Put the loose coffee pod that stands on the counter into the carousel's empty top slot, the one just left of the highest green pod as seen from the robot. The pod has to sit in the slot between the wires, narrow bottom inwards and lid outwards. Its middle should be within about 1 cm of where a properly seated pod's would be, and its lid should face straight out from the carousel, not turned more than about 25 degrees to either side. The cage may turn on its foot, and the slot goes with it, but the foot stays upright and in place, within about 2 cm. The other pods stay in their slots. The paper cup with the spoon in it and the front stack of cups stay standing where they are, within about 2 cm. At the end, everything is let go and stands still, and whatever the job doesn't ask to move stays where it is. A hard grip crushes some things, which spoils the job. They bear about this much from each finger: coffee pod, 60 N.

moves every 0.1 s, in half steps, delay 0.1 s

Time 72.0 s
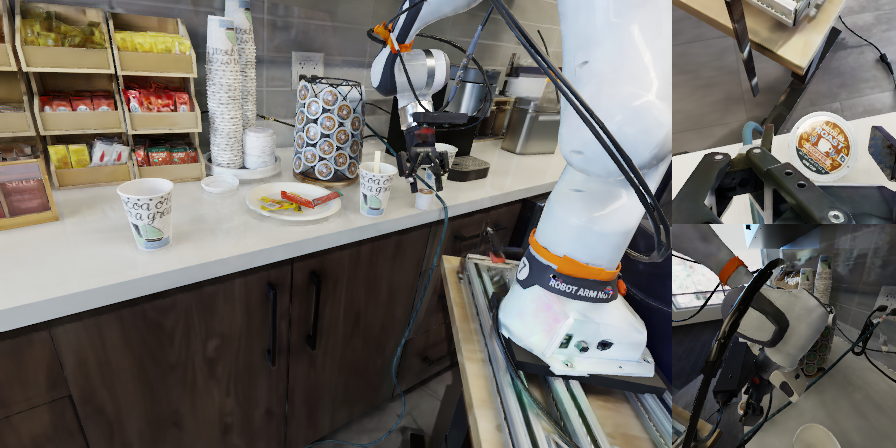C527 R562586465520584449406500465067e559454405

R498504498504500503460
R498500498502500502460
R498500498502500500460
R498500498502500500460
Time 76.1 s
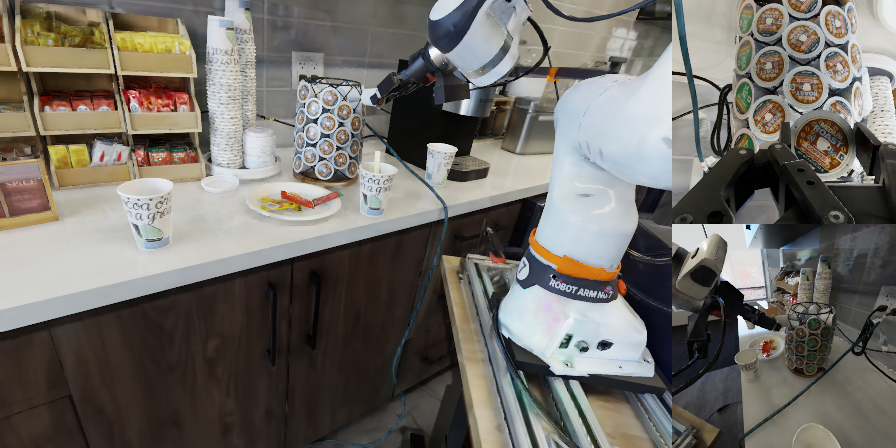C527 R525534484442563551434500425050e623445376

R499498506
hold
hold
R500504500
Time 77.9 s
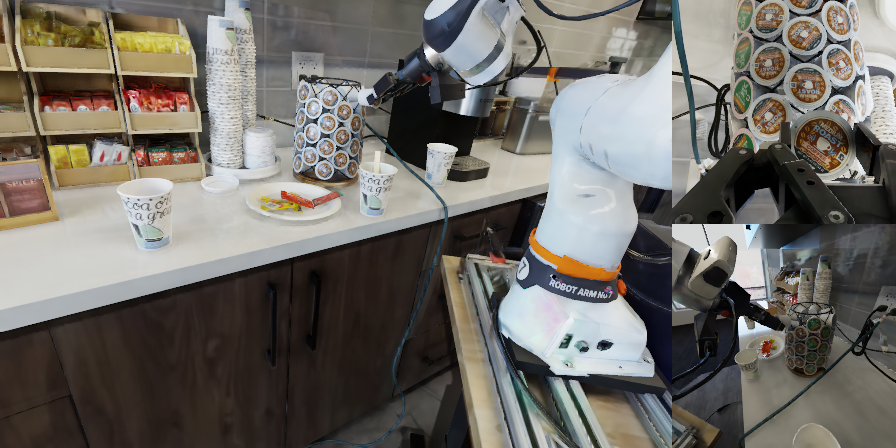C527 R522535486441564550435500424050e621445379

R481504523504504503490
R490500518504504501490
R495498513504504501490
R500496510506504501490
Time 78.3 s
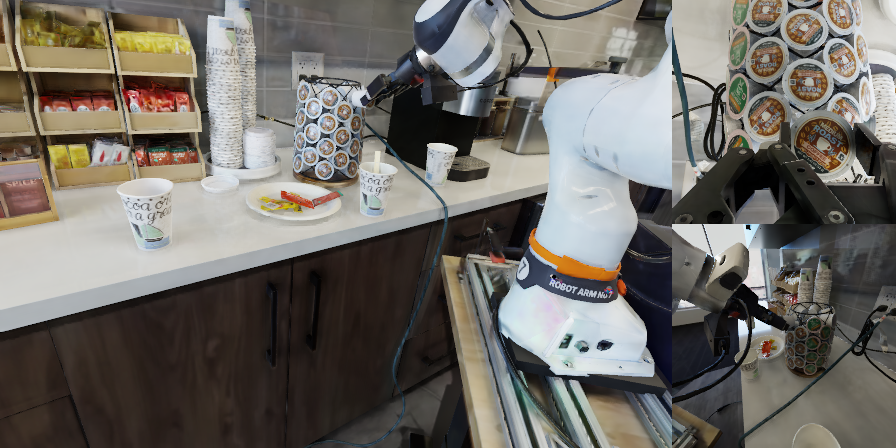C527 R519536488441564550435499424050e619446384

R501496506504504501490
R501496504
R501496504
R502498502
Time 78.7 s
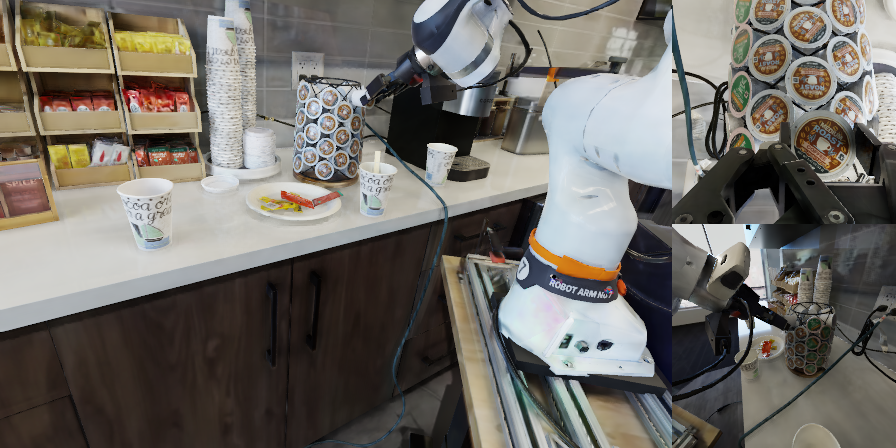C527 R519536489442563551434500424050e618445384

hold
hold
hold
R501502496
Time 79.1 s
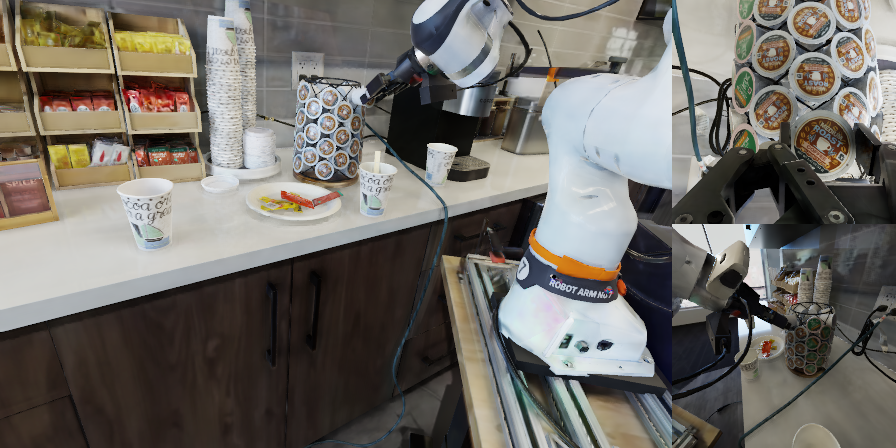C527 R519535490442563552434501425050e617445384

R501502496
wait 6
R498500502
R497500504502498502490
R493500507
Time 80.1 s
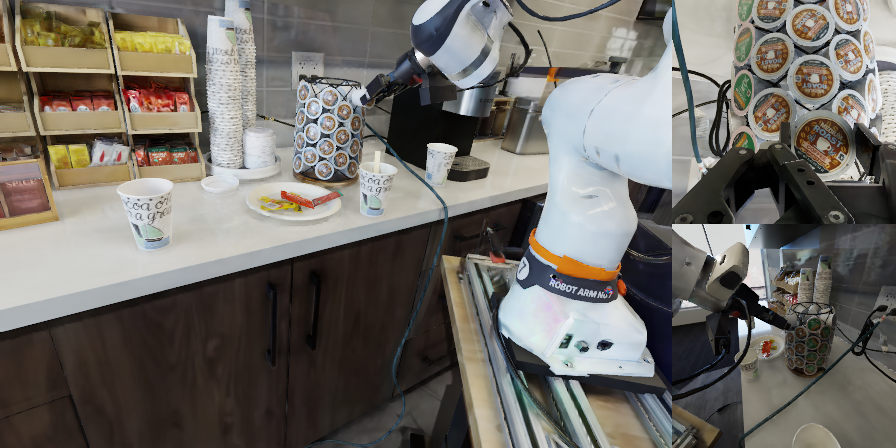C527 R519536489442563552433500425050e617445385

R490502508
R484498511
R483496515504498503490
R480494518
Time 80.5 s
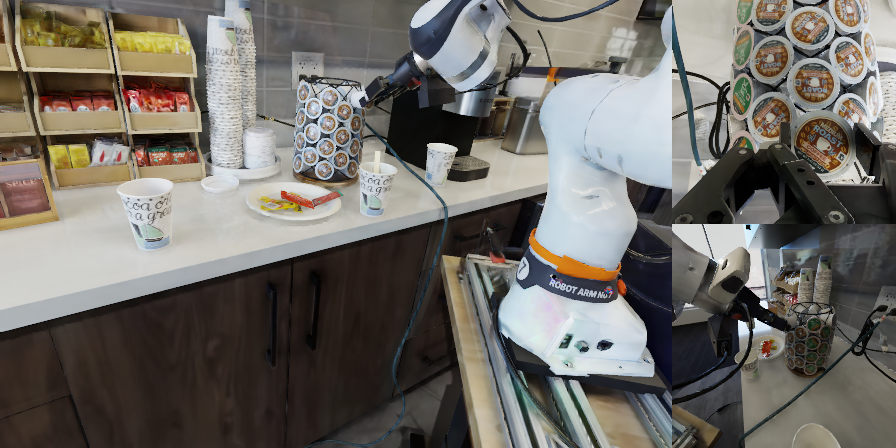C527 R519537490442562552433500426050e617446386

R480494520504498503490
R484494517
R484492519
R484492521504496503490
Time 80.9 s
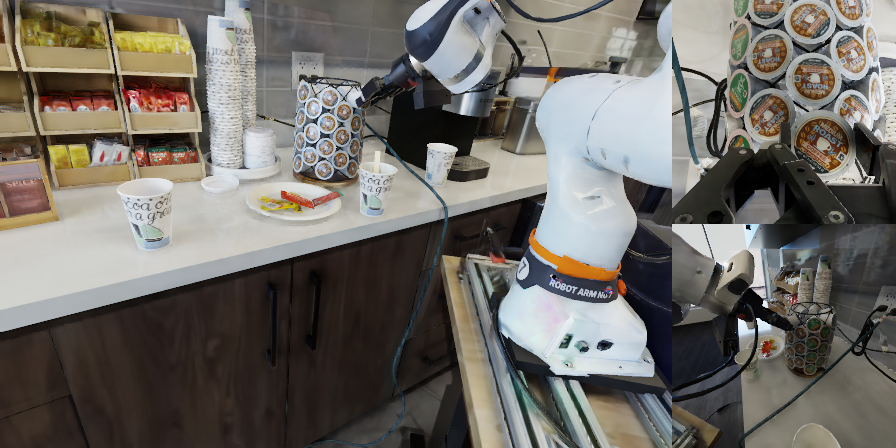C527 R516537491441561553433500426050e616446389

R486492520
R484492519
R484494517
R484494517
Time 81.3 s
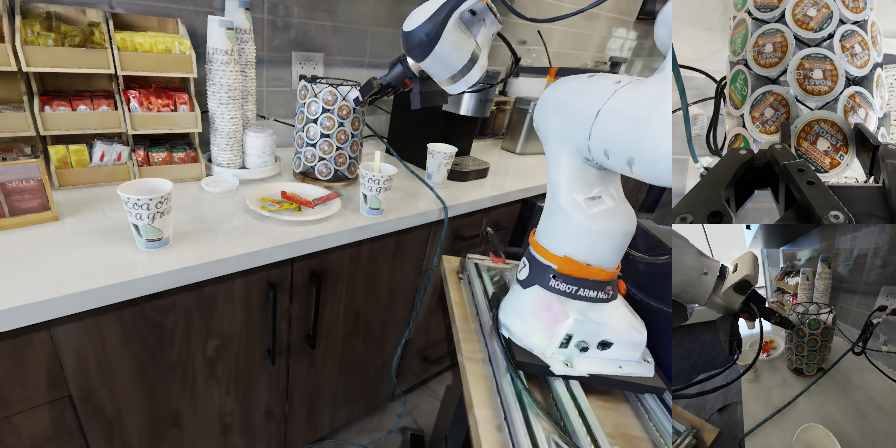C527 R515538493441561553433500426050e615447391

R484494517504496503490
R500500500500500500490
R500500500
hold
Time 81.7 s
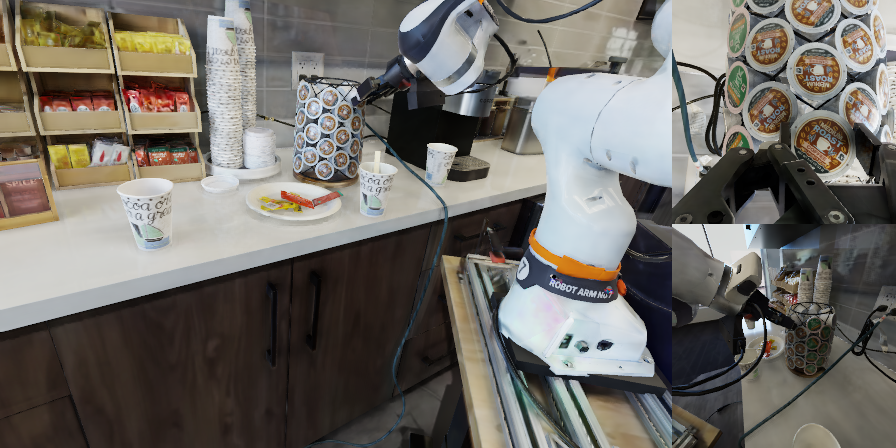C527 R514538494441560553433500426050e615447393

hold
R500496502500498500490
R499492504502496500490
R497492505
R495494507
R494494509
R492494511
R489494512
R487494514
R489494512
R490494510
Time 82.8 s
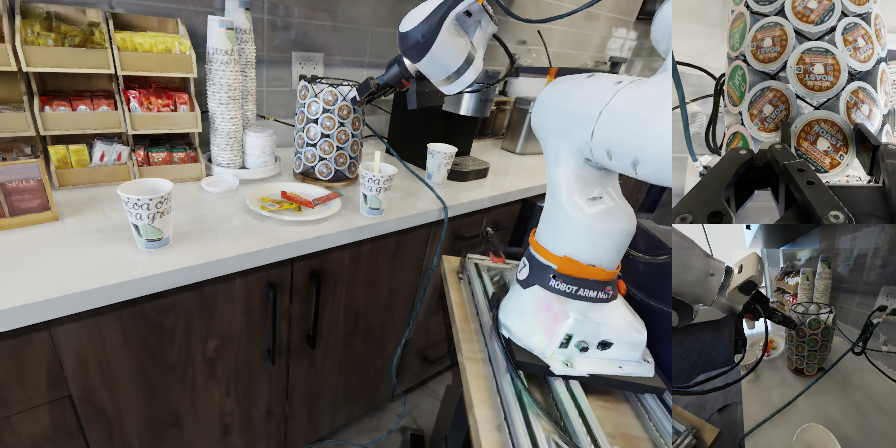C527 R514538494441560553433500426050e614447393

R492494511
R494494509
R494494509
R495494507
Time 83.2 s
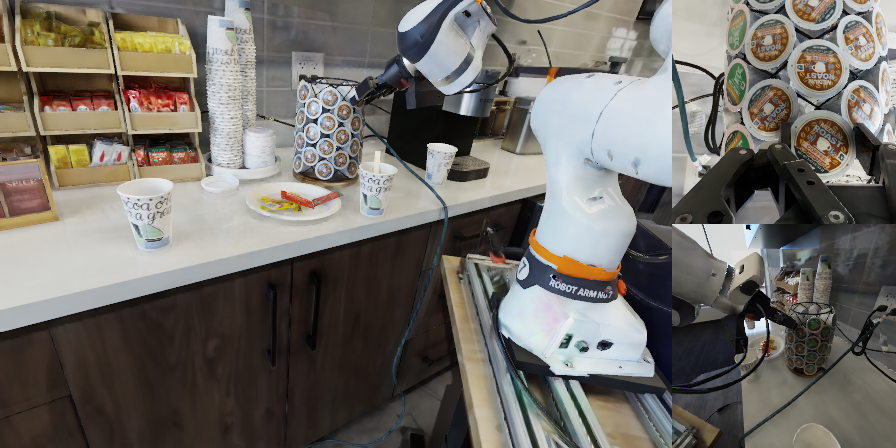C527 R513537495441560553433499426050e614447394

R495496505
R497498504
hold
hold
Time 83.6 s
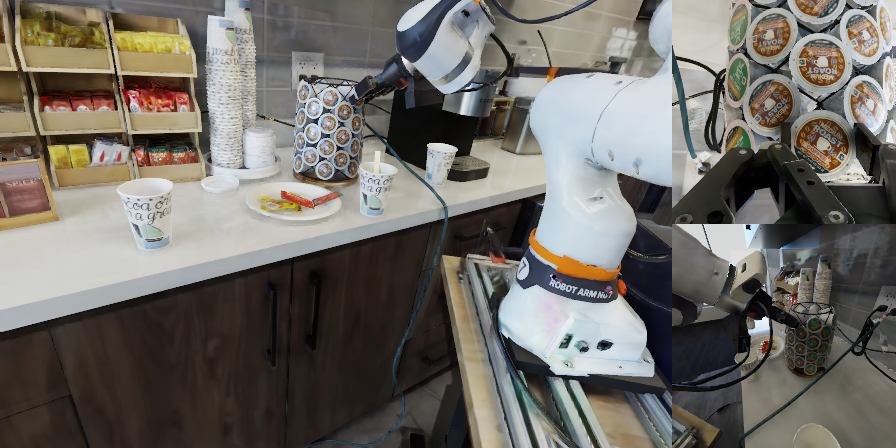C527 R513537496440560554433500425050e614448394

hold
hold
hold
hold
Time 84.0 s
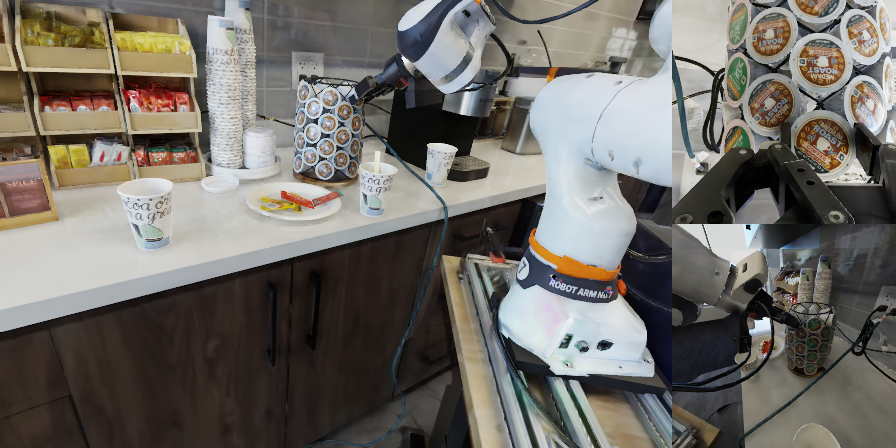C527 R513537496440560553434500425050e614448395

hold
hold
hold
R500498500502500500518
R500498500502500500518
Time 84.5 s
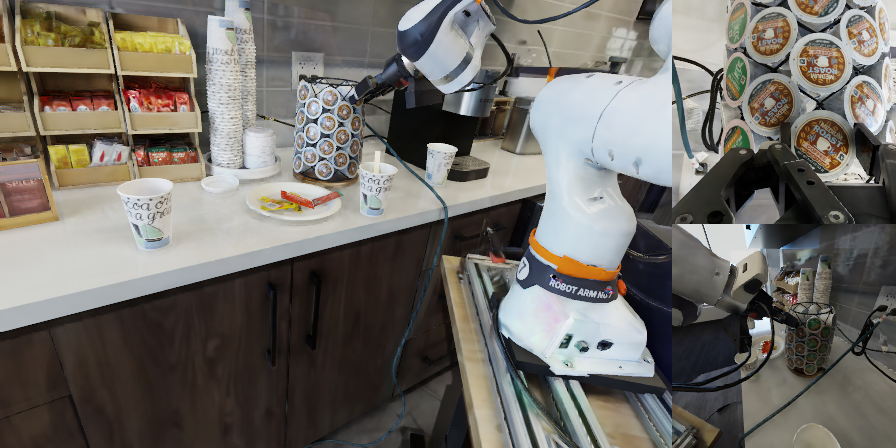C527 R512537495440560553434500425050e615448395

R500498500502500500518
R500500500500500502512
hold
hold
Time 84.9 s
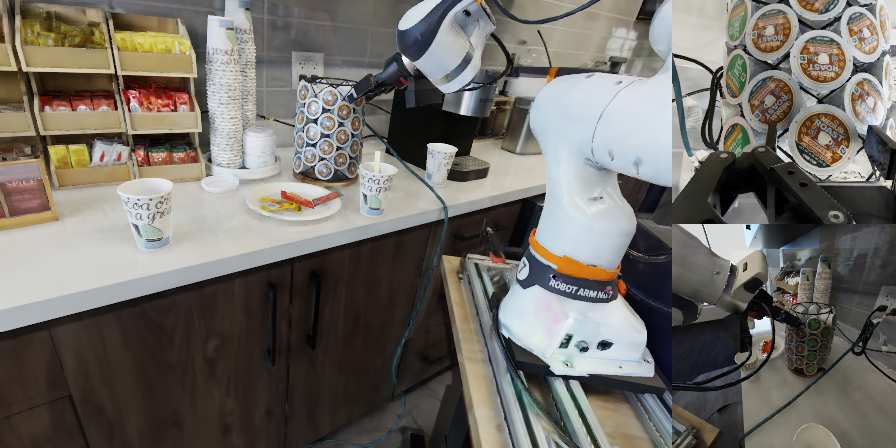C527 R512537496439559553434500425068e615448395

hold
hold
hold
hold
